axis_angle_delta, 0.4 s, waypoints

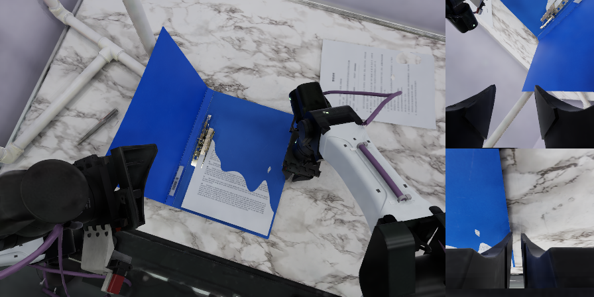R 291 -134 18, -3 -2 -100, -3 -100 2, 14. L 184 136 293, 47 -46 -75, -30 72 -62, 55. Camera 129 -11 748, 23 7 -97, 29 -96 0

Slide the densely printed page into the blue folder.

right position: 0.1 0.5 0.0; rotation: 0.41 -0.53 0.74 0.7; gripper: 1.4
left position: 0.0 0.0 0.0; rotation: -0.79 0.25 0.56 0.1; gripper: 5.4
